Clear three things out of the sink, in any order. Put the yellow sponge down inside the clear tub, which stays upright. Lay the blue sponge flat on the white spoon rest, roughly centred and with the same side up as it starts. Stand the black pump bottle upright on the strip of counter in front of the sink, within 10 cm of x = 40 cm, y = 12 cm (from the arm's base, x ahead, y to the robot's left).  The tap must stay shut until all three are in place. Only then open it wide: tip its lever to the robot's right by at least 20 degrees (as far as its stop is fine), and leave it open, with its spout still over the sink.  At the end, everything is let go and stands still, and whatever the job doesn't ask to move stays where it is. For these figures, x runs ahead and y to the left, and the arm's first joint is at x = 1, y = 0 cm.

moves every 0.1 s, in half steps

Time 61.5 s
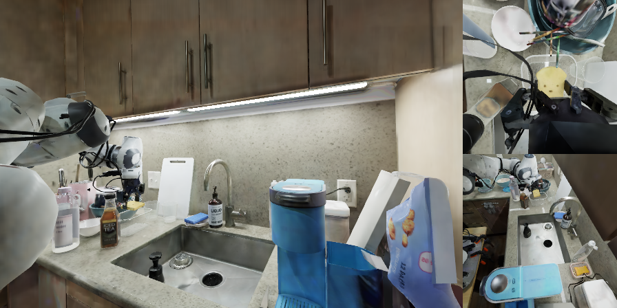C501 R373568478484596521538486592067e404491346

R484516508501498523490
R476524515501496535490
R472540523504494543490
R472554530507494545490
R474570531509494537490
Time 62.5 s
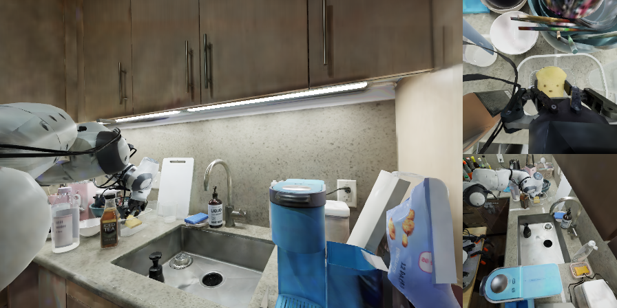C501 R368589479457588518538500592067e411504352

R487532518509498504490
R489522516509498504490
R491512515509498504490
R492506514509498504490
R492504514508498505514
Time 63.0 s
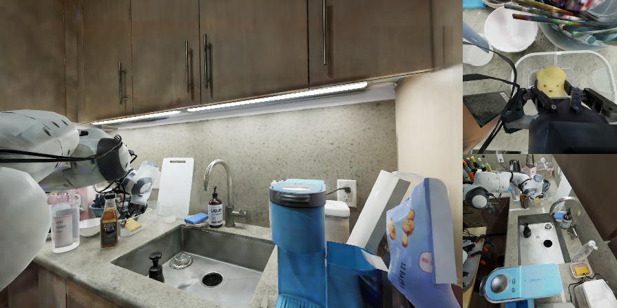C501 R367592480457588519538499592067e411507352

R491502513508498505510
R493504512508498505510
R492504510508498505500
R493506507507498503500
R496504505
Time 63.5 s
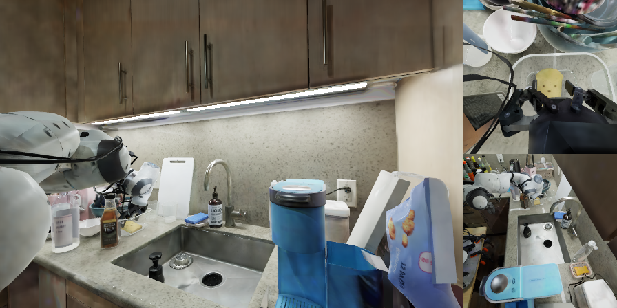C501 R367592481455587521537497593077e411508352

R497502502
hold
hold
hold
hold
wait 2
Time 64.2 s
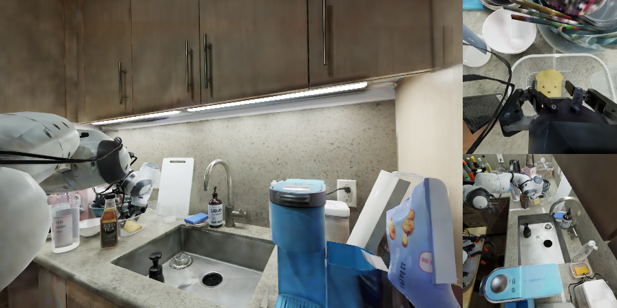C501 R366592482454586521537496593077e411508352

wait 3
R505484497
R510470496
R518434491
R527402483
R534388476
R538384466493500497500
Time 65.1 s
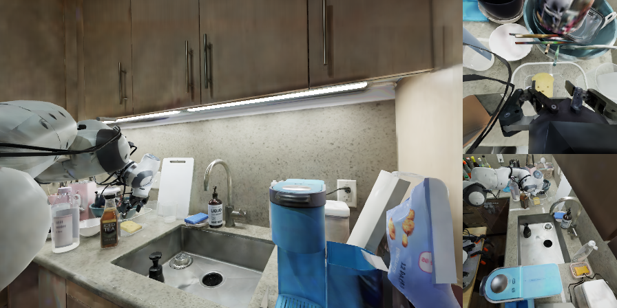C501 R368579484454585525538493592077e412501351

R553414452485506495495
R568446443477512491495
R604480422468522487500
R635500407462528481500
R651514383460532478500
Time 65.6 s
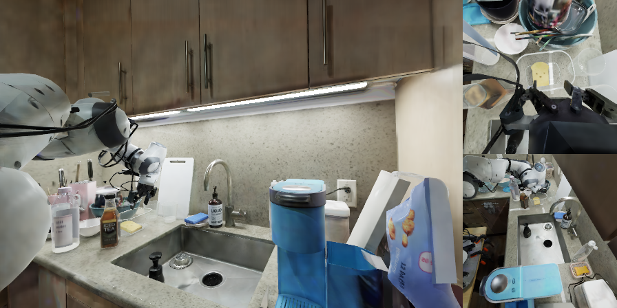C501 R383570479461589521547499588072e414487348

R653518364459534476500
R638522341458536475500
R622526323458538472500
R602530307460538471500
R588532299463538469500
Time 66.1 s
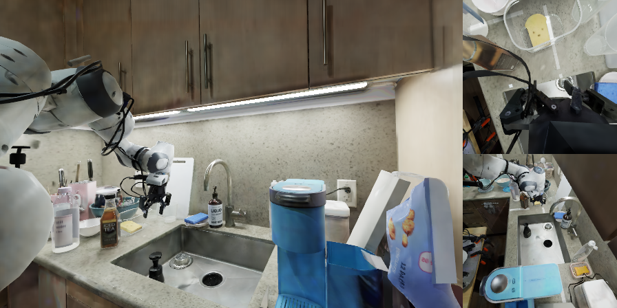C501 R408577458479597508566508575072e414472340

R581534299469538470500
R580536302475538468500
R574534318479534471500
R567528334484530475500
R554520361487526480500
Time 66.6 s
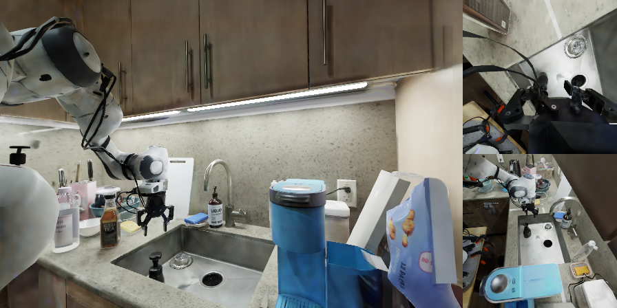C501 R422585431498600496581504559072e410461330

R545514384489522483500
R532506409491516487500
R525500427495512489500
R516496447497508492500
R510492460497506495500
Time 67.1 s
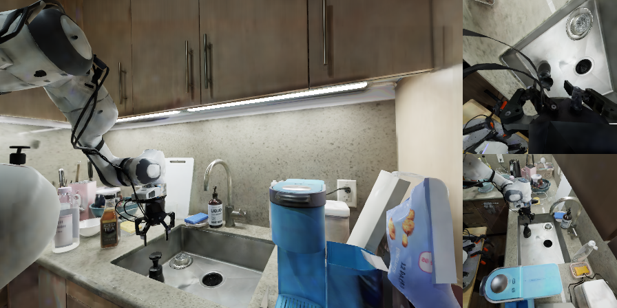C501 R427588420504600493585501552072e409457326

R506490468
R504490473
R505490475
R505490475
R503490479
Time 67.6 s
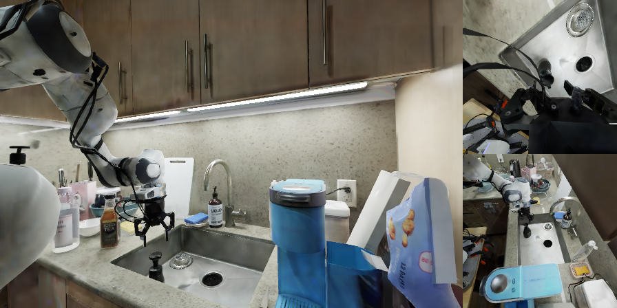C501 R427587418505600492586500551072e409456325

R501492483
R499494491
R500498496
hold
R502504503
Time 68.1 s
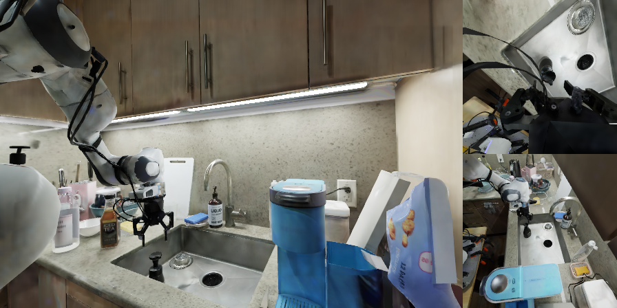C501 R427586416505600491586500551072e410454323

R502504503
R500504504
R500504504
R500504504
R500504504
R500504504
R500504504
R500502504
R500502504
R500502504
R500502504
R500502504
R500500504
R500500504
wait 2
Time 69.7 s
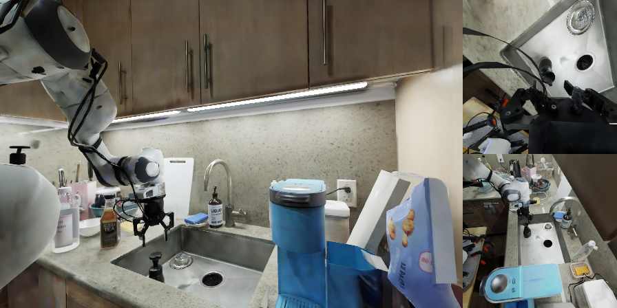C501 R427587416505600492586500551072e410455324

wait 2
R502512499
R502526499
R503546498
R503564498
R499570498
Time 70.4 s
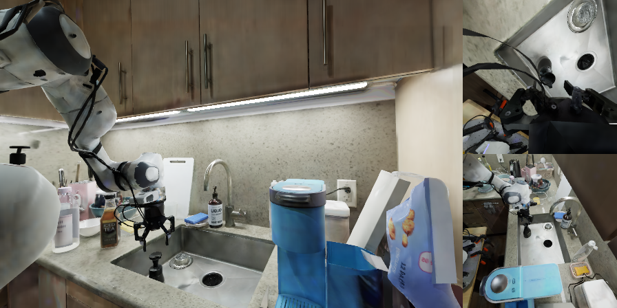C501 R429592416507599491586498551072e408457326

R498568497
R496554498502498506500
R496540500502496506500
R495524503503496508500
R495514503503496508500
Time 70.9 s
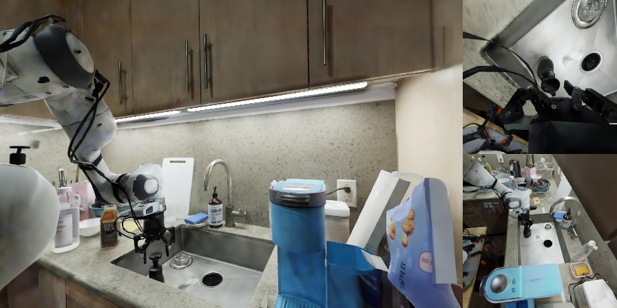C501 R429601415508599491586497550072e407462330

R493506504503498508500
R492504503503498508500
R492502503503498508500
R492502503501498509500
R496502500500498507500
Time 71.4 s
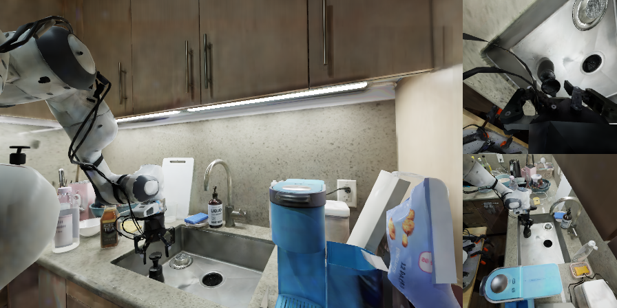C501 R429602415506599492586499551072e407462331

hold
hold
R494496499
R494496499
R496496498
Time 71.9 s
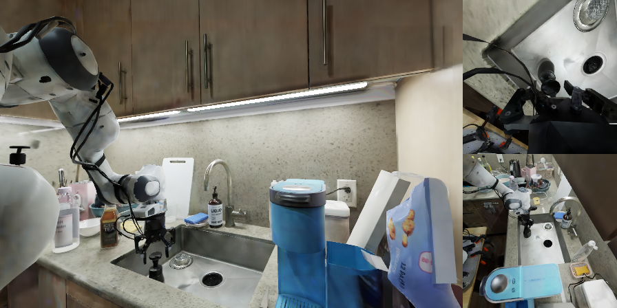C501 R428602416505600492586500551072e408462331

R498496497
R500496496
R500496496
R500496496
R500498496
R501498494
R501500494
R501500494
R501500494
R501500494
R501500494
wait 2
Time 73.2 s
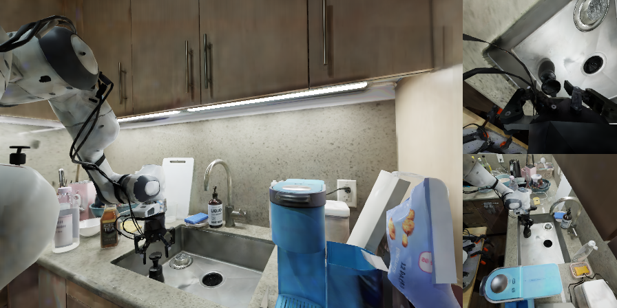C501 R428602415504600492586500551072e408462331

hold
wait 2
R500500500499500498460
R500500500499500498460
R500500500501500497460
R501500502502500499460
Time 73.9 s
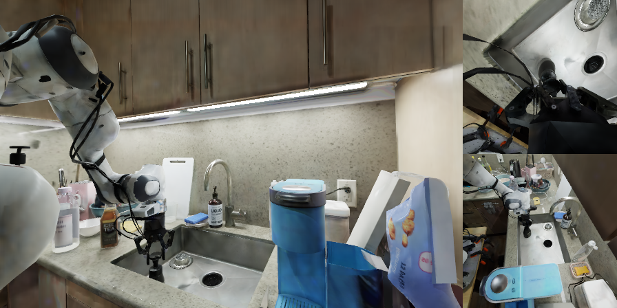C501 R428602415504600492586501551047e408462331

R501500502502500499460
R501500502501500497460
R501500502501500497460
R501500502502500499460
hold
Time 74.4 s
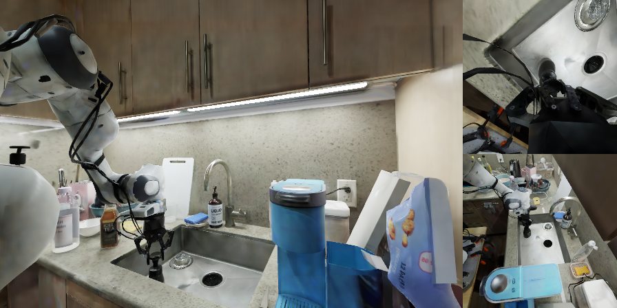C501 R428602415505600492586500551044e408461330

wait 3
R502486503
R502472503
R506432501503492498490
R509396499508484497490
R523358488512472497490
R535336473515464498490
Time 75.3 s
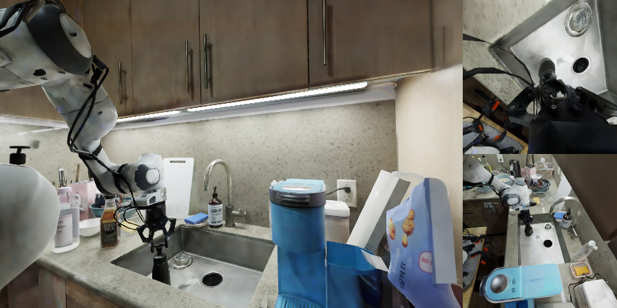C501 R432589417510599497581494558044e411455323

R545328452513458499490
R552330436514454500490
R542348414508452502490
R529366396505450504490
R508400374494450506490
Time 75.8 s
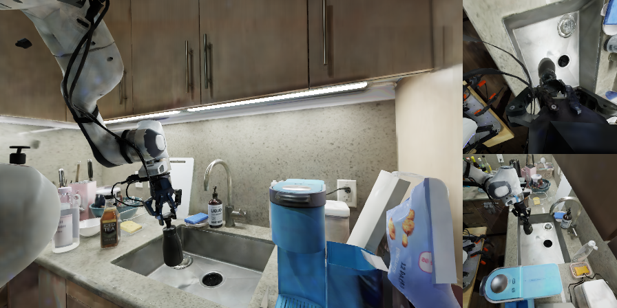C501 R443561407514599506563486576044e427439300

R493424359488450508490
R485456360487456509490
R484476368484460508490
R487488390485466507490
R491494408489470505490
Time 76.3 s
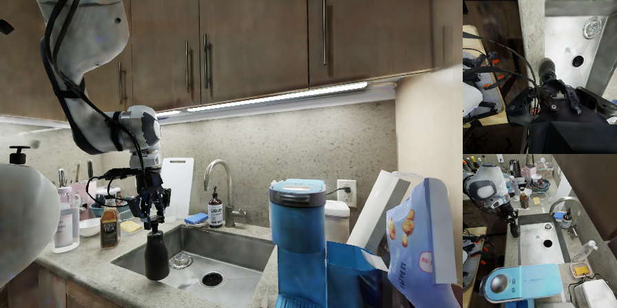C501 R440557383509600499545497589044e444435280

R497492436492478503490
R503490453493482500490
R507486474496488500490
R510484489497490499490
R513482499499492498490
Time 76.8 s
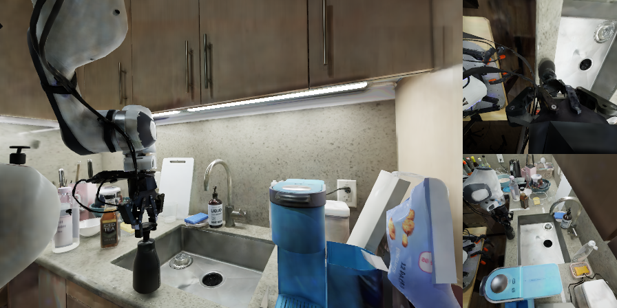C501 R439559376507600497538500592044e448436274

R514482500498494497490
R515482502500494496490
R515482502500494496490
R512482504
R509486504
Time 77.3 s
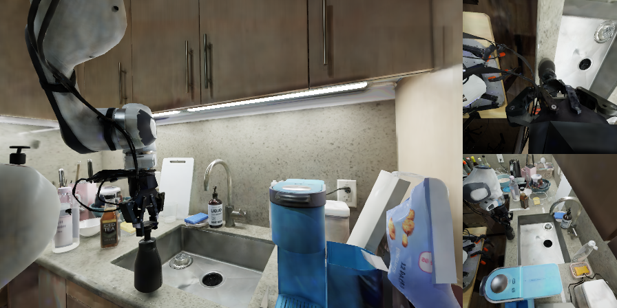C501 R440557375508600497536500593044e448436273

R506490506
R503494505
hold
hold
hold
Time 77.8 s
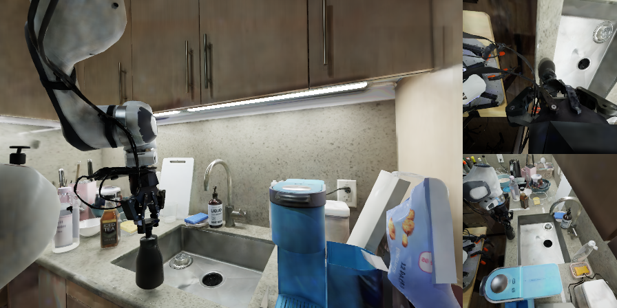C501 R440556376509600497536500593044e448436272

hold
hold
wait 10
R498510501
R500518500
R500528500
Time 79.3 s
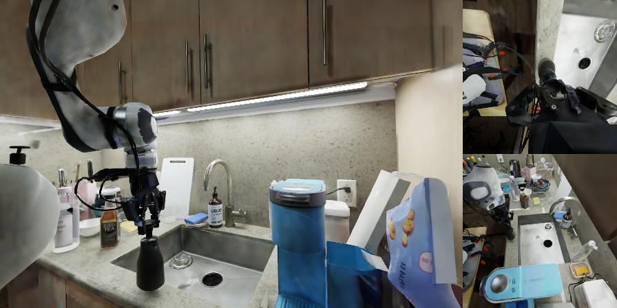C501 R441557376510599496536501593044e447436273

R498536501
R497536502
R497534502
R496528500503500505490
R496522500504500507490
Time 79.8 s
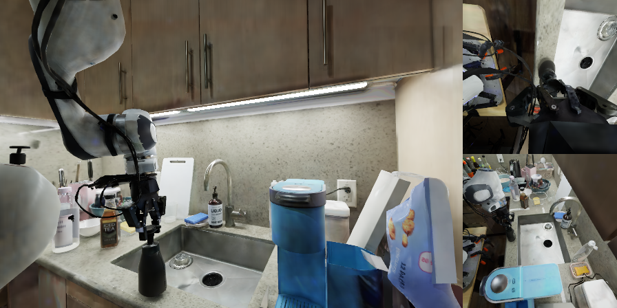C501 R441561376512599495535501594044e445435277

R493516500504500507490
R492512498504500507490
R492510498503500508490
R492510498503500508490
R492510498504500507490
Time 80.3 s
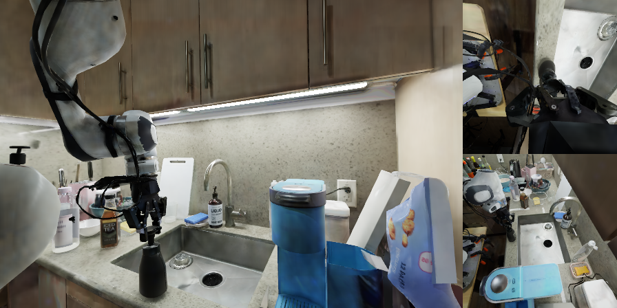C501 R442562376511599495535500594044e444435277

R492510498503500508490
R491506496502500506526
R492502498500500504526
R492502495501500502526
R493502497501500502518
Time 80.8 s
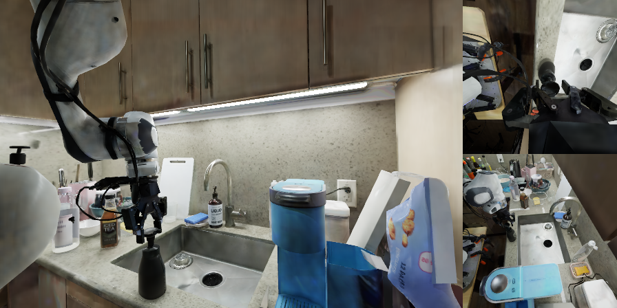C501 R441563376509600497535500594066e445435277

R497500495500500500509
hold
hold
hold
hold
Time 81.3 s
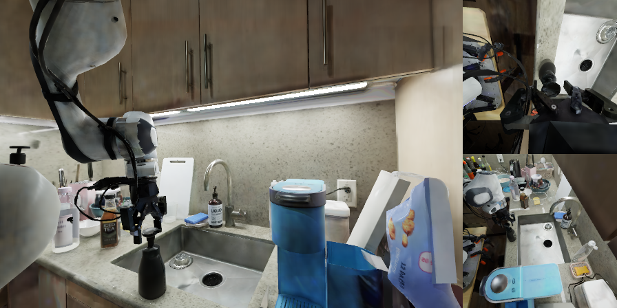C501 R440563376508600497535500594071e445435277

hold
hold
hold
hold
hold
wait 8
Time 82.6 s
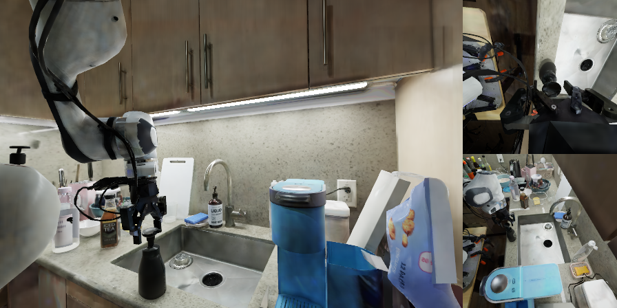C501 R440563376509600496535500594071e445435276

hold
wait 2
R499486503
R498472504
R496438505
R493410507
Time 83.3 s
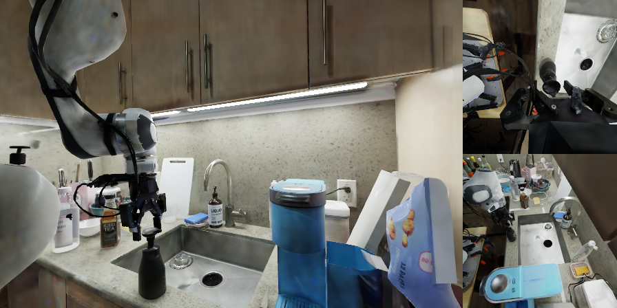C501 R440559375509599496535501594071e446435274

R494400509503498501500
R495402508504496500500
R509436518511482495460
R520468528517468489460
R542500551521454482460
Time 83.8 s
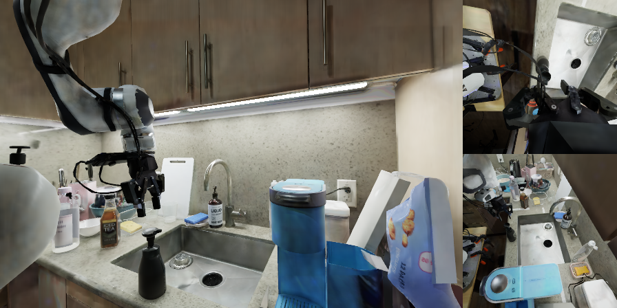C501 R442545379513599502527494596051e450436267

R559522574524444478460
R574538590524440475460
R588550601521440473464
R596556605518440472474
R600560609516442469484
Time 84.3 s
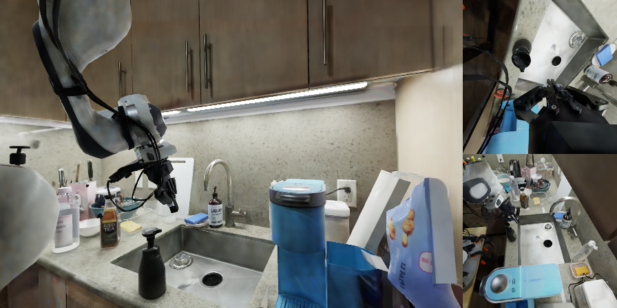C501 R456549394525594524492477597003e446436273

R605560609515442467495
R606558610513442465500
R607558612512442464500
R608558614511442465500
R607560619510442463500
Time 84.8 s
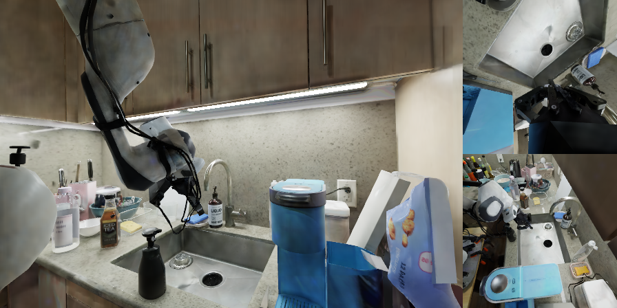C501 R474556410530585543457472586000e438437294

R607560624509442461500
R604560633507440460500
R600562642507440460500
R589560654506440461500
R577560662506440461500
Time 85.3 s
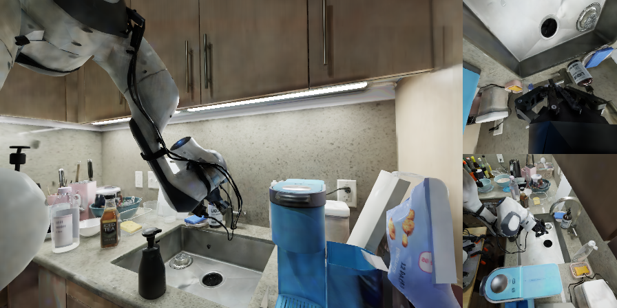C501 R493563431532576557428480566000e435450321

R562556672505442463500
R553550675506444465500
R535542667507448467500
R526536656508454471500
R516538632507462477500
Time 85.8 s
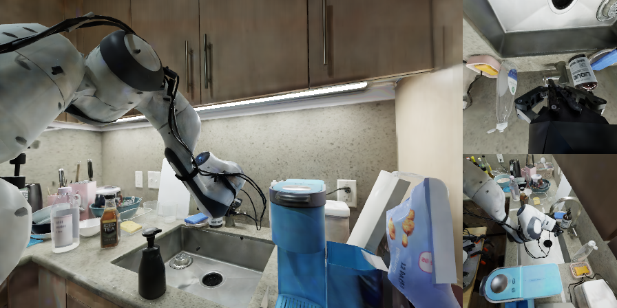C501 R502567457530568567411495545000e443468338

R510542612505470482500
R513548587504478488500
R515552571502484492500
R514550555501488494500
R512542545501490497500
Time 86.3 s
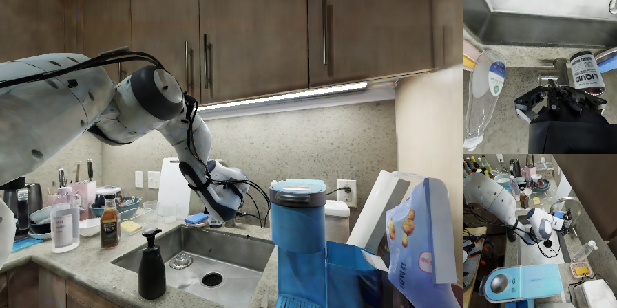C501 R504573469528565570407499538000e450479343

R508532531501492497500
R504524521501492497500
R501522516501492497500
R496522512501492497500
R495524510499492498500
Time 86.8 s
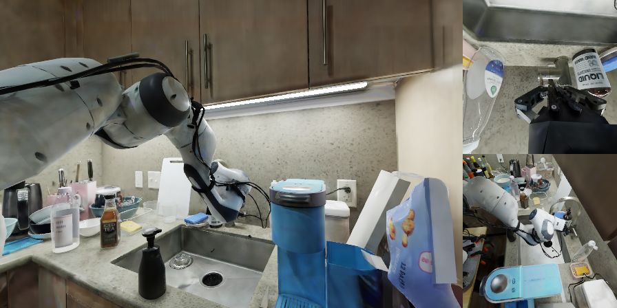C501 R505573472528565571407499537000e453481344

R495524508499492498500
R497522507499494498500
R500514504
R498506504
R498498504
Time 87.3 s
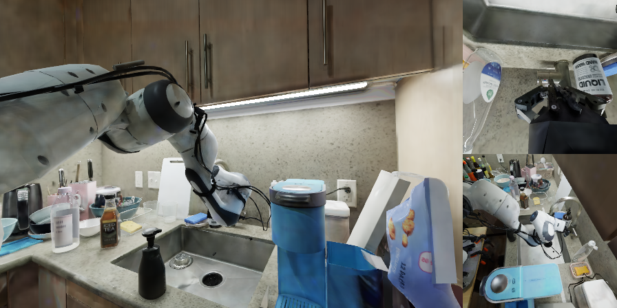C501 R505577473527565571406500535000e455484344

R497496502
R497496499
hold
hold
hold
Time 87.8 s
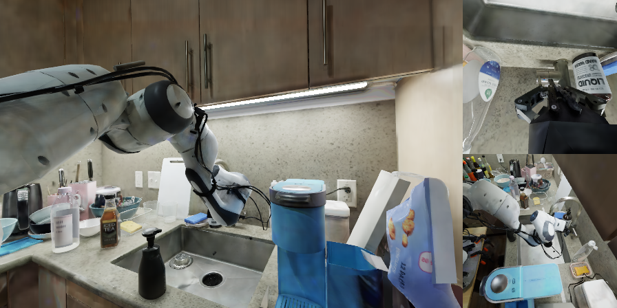C501 R504576473526565572406500535000e455484344

hold
hold
hold
hold
hold
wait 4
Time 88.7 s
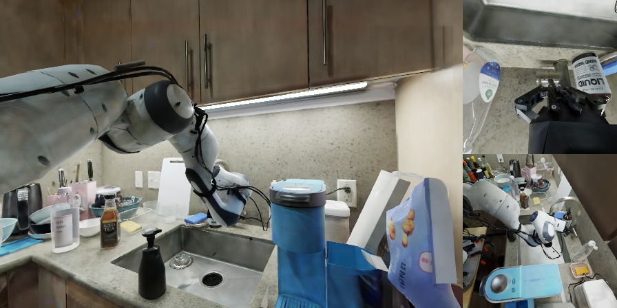C501 R505576473526565572406499535000e455484344

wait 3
R506498498
R513500494
R527500490
R539502487
R545502485
R551504484
R551502484
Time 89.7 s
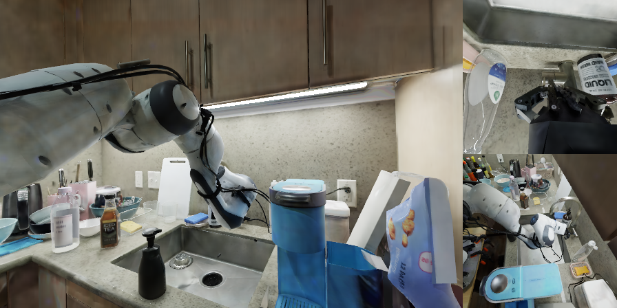C501 R510577470526565572406499535000e459484343

R551500487
R552498488
R551498491
R548496493
R543496496
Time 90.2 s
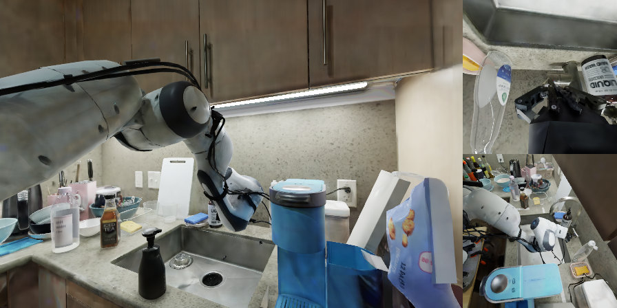C501 R514578468524565572406497534000e464485341

R537498498498502494500
R532498501498502494500
R528498503498502494500
R528498503
R528498503
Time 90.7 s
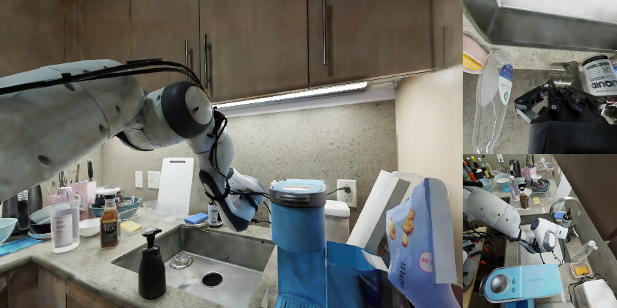C501 R515577468524565572406499533000e465485340

R525498503
R521500503
R517502504
R517502504
R499496498500502500500
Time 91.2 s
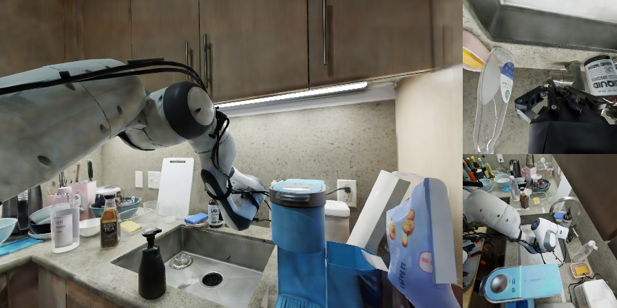C501 R516577468525565572405500532000e466485340

R481490493500500500500
R475480480
R472468468
R461448454
R450430440502502506500
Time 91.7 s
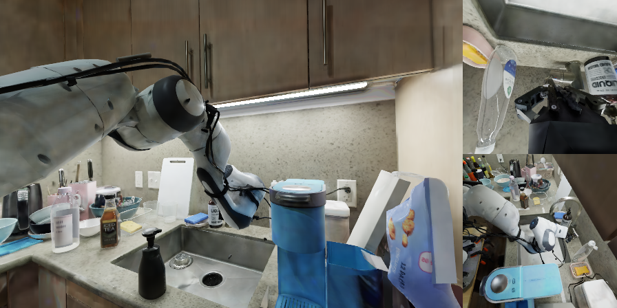C501 R516574466526564572405503532000e461482341

R440414429501502509500
R435406420500502507500e440378443
R436414422500500507540
R440426424500500507540
R447450436500500507540
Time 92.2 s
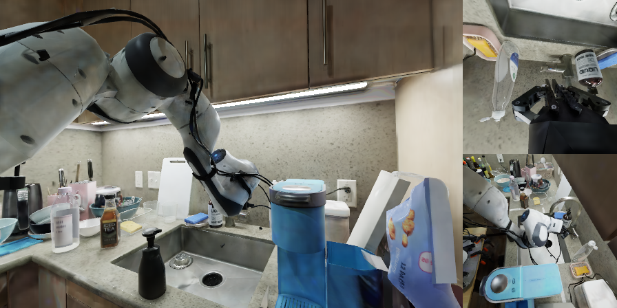C501 R510560458526564572405502532018e454468335

R455466448500500507540
R461480461499500506540
R466488472499500506540
R470490479500500504540
R472490482500498504537
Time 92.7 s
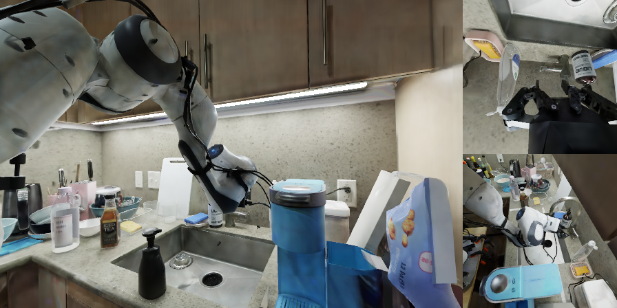C501 R509558454526565572406501533065e452463332

R472490482500498504527
R473490484500498504518
R474492486500498504508
R478496488
R486500490
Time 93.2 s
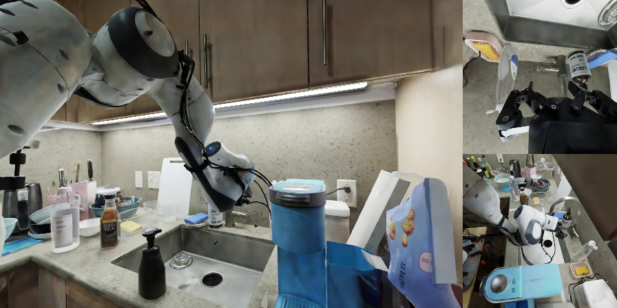C501 R506556453525565572405500532089e451461331

R494502494
hold
R502502503
R503502505
R503502505
R503502505
R503502505
R503502505
R503502505
R503502505
R503502505
R503502505
R503502505
R503502505
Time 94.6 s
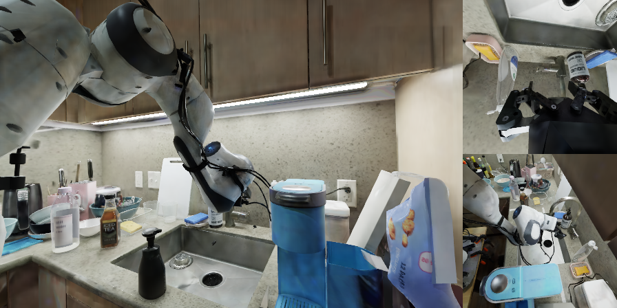C501 R505556452524565572405499532089e451461330

R502502503
hold
hold
hold
hold
